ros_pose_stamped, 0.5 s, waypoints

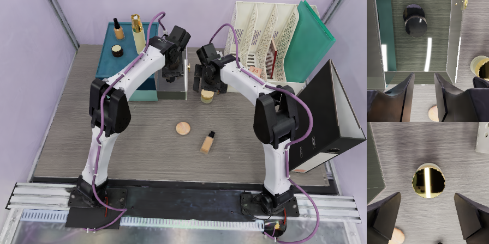R 444 -86 79, 49 0 -87, -5 -100 -3, 82. L 473 62 128, 54 0 -84, 5 -100 4, 27. Camera -128 7 834, 48 1 -88, 4 -100 1
right_pose: {position: {x: 0.4443, y: -0.0860, z: 0.0791}, orientation: {x: -0.966, y: 0.029, z: -0.255, w: 0.006}}
right_gripper: {position: 0.0820}
left_pose: {position: {x: 0.4735, y: 0.0621, z: 0.1277}, orientation: {x: 0.960, y: 0.029, z: 0.279, w: 0.011}}
left_gripper: {position: 0.0270}

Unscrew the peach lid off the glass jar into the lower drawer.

right_pose: {position: {x: 0.4475, y: -0.0893, z: 0.0795}, orientation: {x: -0.963, y: 0.040, z: -0.267, w: -0.011}}
left_pose: {position: {x: 0.4639, y: 0.0609, z: 0.1191}, orientation: {x: 0.965, y: 0.020, z: 0.262, w: -0.004}}
left_gripper: {position: 0.0260}
